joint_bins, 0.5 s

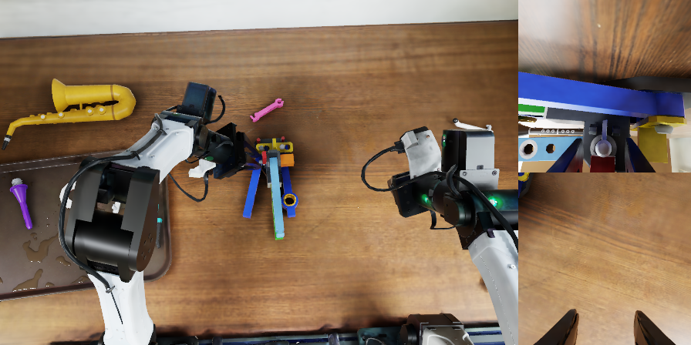R joints -2 64 51 -49 -8 -13, 273 -229 174, 47 13 -87, 27 -96 0, 35. L joints -15 119 76 -31 43 -116, 378 30 55, 0 -71 -70, 100 7 -7, 26. Camera 27 35 890, 36 -1 -93, -4 -100 0

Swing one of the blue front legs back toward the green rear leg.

128 128 128 128 128 128 96 128 129 129 127 129 129 72
